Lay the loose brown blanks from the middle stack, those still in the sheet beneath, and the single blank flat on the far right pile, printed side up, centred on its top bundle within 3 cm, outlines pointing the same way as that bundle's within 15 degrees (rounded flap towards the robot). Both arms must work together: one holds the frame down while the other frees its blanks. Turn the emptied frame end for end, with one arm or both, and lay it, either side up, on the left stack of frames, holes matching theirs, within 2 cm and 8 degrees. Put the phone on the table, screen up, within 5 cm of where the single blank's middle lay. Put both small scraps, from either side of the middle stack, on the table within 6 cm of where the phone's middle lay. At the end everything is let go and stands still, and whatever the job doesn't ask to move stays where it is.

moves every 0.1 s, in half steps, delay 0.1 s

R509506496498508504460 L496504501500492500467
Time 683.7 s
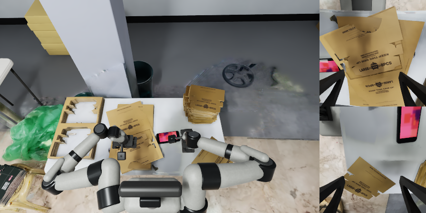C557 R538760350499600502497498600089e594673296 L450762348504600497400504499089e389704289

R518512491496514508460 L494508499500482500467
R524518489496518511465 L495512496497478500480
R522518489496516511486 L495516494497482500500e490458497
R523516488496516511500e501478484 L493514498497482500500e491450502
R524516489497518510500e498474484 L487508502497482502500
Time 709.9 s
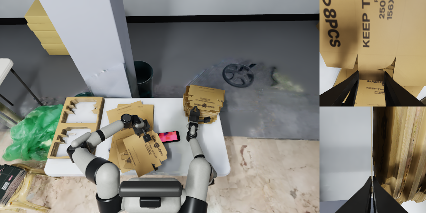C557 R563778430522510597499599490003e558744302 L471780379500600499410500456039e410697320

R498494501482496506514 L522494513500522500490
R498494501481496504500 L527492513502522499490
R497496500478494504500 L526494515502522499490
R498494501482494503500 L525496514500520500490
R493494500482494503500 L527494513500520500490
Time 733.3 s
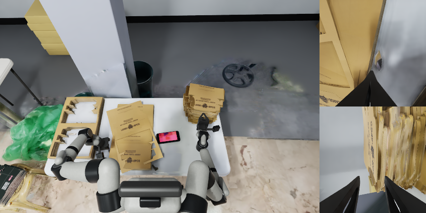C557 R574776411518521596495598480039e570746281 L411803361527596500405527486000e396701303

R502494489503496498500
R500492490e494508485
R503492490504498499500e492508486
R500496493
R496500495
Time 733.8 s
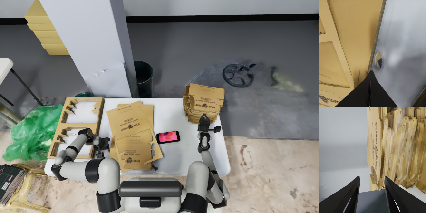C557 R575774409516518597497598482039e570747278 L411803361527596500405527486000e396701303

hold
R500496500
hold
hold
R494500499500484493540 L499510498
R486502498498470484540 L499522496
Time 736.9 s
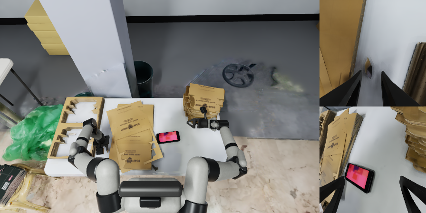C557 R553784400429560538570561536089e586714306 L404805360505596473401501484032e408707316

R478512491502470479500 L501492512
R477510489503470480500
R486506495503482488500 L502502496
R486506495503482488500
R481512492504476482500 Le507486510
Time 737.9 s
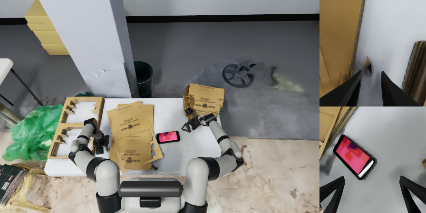C557 R542790395440579510562539568089e582709314 L404804361504596473401500484032e409704318

R478506494507476482500
R475506493505478486500
R472504493506478488500 Le509490508
R477506492506476485500 Le509490508
R474506492505476486500 L500498503
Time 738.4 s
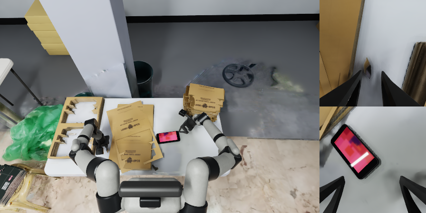C557 R538792393449586503553528580089e580707316 L404805360504596472401500485032e410703319

R471504494505476486500 L501498504
R471504494506476485500
R472506493508478487500
R474506492508476487500
R476508491506474485500
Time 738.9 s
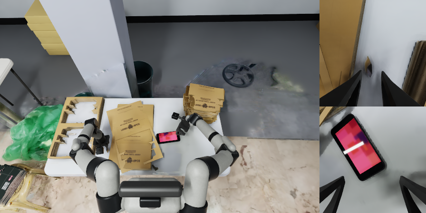C557 R532794391460592498540519590089e577706319 L404804361504596473401500484032e411703320

R475506493506476485500
R471504494506476485500 Le508490507
R472506493506476485500 Le509490508
R474506492505478486500 L500498503
R475504493505478486500
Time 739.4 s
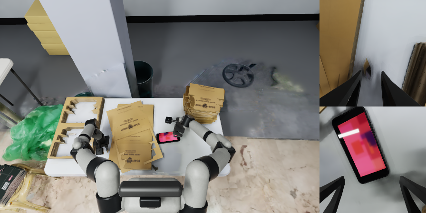C557 R526797388473596496523510597089e573705321 L404805360504596472401499485032e412702320

R478504494505480486500
R481504494504482489500
R486506495503484490500
R488504494503486490500
R488504494503486490500
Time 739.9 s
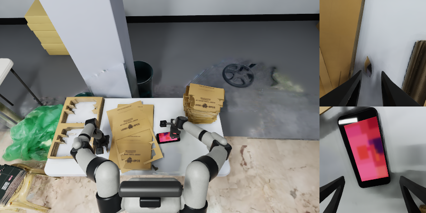C557 R522798387482598496510506599089e570705324 L404804361504596473401500485032e412702321

R492506496503488490500
R492504496503488490500
R495504496503490490500 Le508492507
R499506498501492492500 Le509492508
R502504499501494494500 L504498505
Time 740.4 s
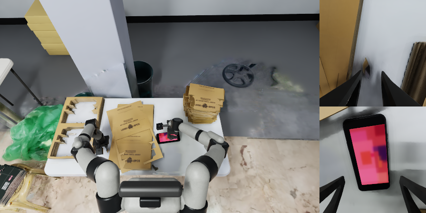C557 R517799386489599497499503600089e567704325 L403805360503596472401499485032e412701321

R502504499502494493500 L506498505
R500506497502492493500
R495506496502490493500
R498504497502492493500
R499504498501492492500
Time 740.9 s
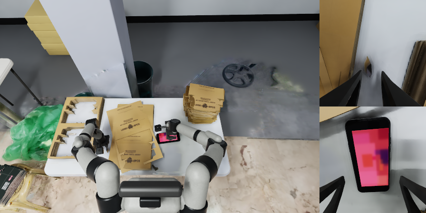C557 R516800385493600498493501600089e565704326 L404804361504596473401500485032e413701322

R499506498501492492500
R499506498502492493500
R500506497502492493500
R504504499502494493500
R504502502501496494500
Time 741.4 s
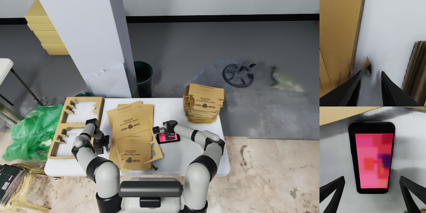C557 R514801384497600499487500599089e563704327 L404804360504596473401500485032e413701322

R507502502
R510502500
R510504500
R510502500
R508502501
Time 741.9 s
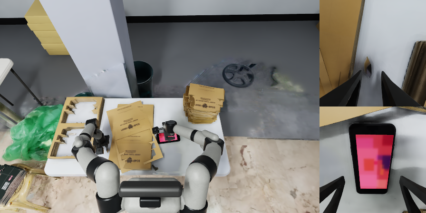C557 R513801384499600499485500599089e562703328 L404804360504596473401500485032e413701322

R504500499
R504502499
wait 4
R500512500 L500510500506498498500
R502524499 L501520502512498493500
R500526500 L495520496511498494500
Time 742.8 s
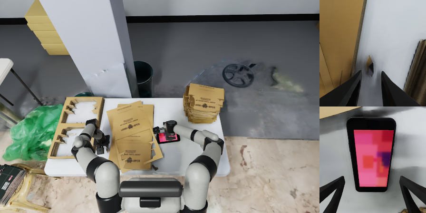C557 R516802385501600500486500599089e562704328 L405805362506597477401502484032e412701321

R492528496 L492524489511498494500
R490528500 L496528491512498493500
R490524500 L498522494510498493500
R490522500 L496516491
R488520504 L498512494
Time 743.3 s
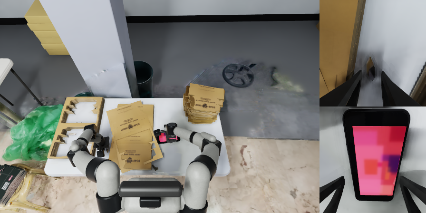C557 R517809383502600498485502599089e560707327 L405811362513598487402510482032e409702317

R489520506 L496512495
R490520503 L498514497
R490512503502500503481 L498510497500502500487
R490504503502500503481 L498506497498502501487
R490500503501500504490 L499504496498500501493
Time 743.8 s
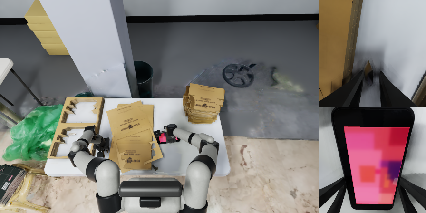C557 R517813384502600499485501599080e558710327 L405813361513598487402511483022e409704317

R488500501501500504491 L498504497e494504495
R488500501501500504491 L498502497
R490500500 L496504491
R490500500 L493502490498502504488
R496502501 L492502493500500503488
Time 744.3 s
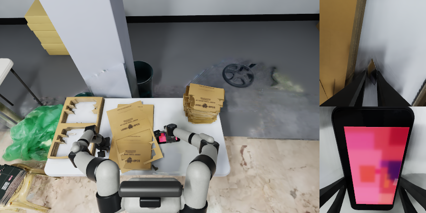C557 R517813384501600500485501599080e558710327 L406813363514598488402512482018e409705317

L495502496500500503494
R494500499 L495502496498500501494
R496500498 L496502498500500500494
R503490500 L502502496
R510480503
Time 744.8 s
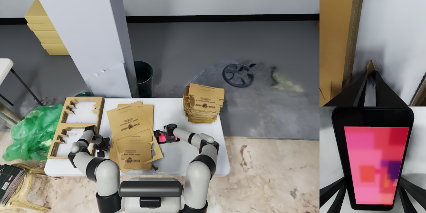C557 R516813384500600500485500599080e559710327 L405813362513598487402510483013e408705316

R512472506
R518470511
R520456513 L497476502
R519444508 L494452505
R514458509 L490450510
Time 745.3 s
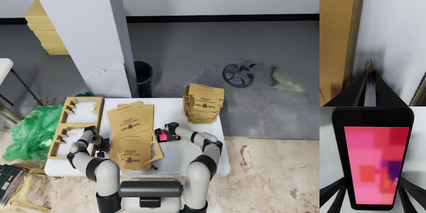C557 R517807385498600500485500599080e562707327 L405812359513598485402510483013e407704316

R514480509 L491456522
R510494500 L499468516
R509496498 L503474510
R508496497 L500476510
R504496499 L500476513
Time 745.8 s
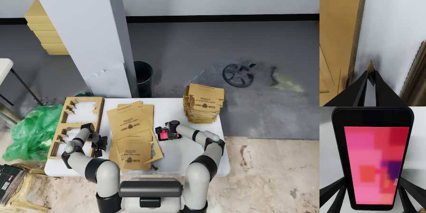C557 R519803386499600500485500599080e563704327 L403805361513598486402510482013e405698314

R501496502 L502478513
R501496502 L503480510
L502482509
L500480510
L502480509
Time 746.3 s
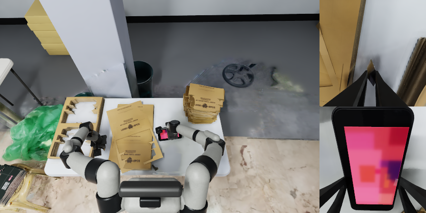C557 R519803386499600500485500599080e564703327 L403802362513598486402510482013e404696314

L502482509
L502482509
L503482510
L503482510
L503482510
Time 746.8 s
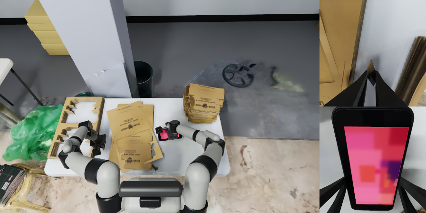C557 R519803386499600500485500599080e564703327 L402799362513598486402510482013e403695314

L502482509
L502482509
L502482509
L503484508
L503488508
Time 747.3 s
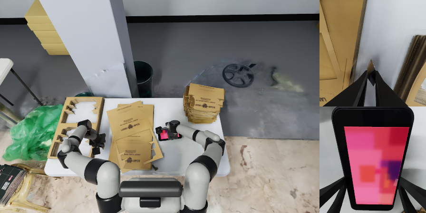C557 R519803386499600500485500599080e564703327 L402797362513598486402510482013e403693313

L504490509
L503492508
L504492509
L504492509
L505494506
L504496505
L504498502
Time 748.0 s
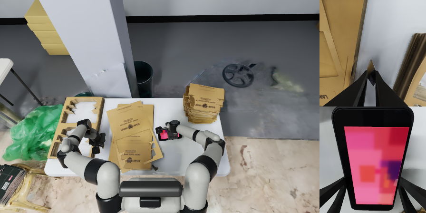C557 R519803386499600500485500599080e564703327 L402796363512598487402510483013e403692313

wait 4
R509500496500496500490 L511496504
R520500490500494500490 L520492507
R529500489500492500490 L527488513
R530500490500492500490 L528490514
R524498492500490500490 L527490513
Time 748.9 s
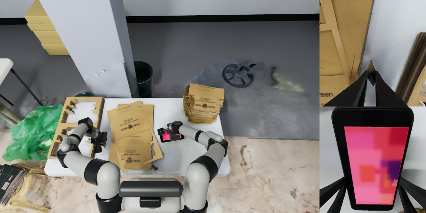C557 R523803383500600499481501598080e567702326 L406794364512598487402510482013e403691314

R520498493502490499490 L530492510
R520498493503492500490 L530494510500498500490
R521500494503492500490 L531494512
R525500494503492500490 L532494513503498500490
R524498495503490500490 L531494515503496500490
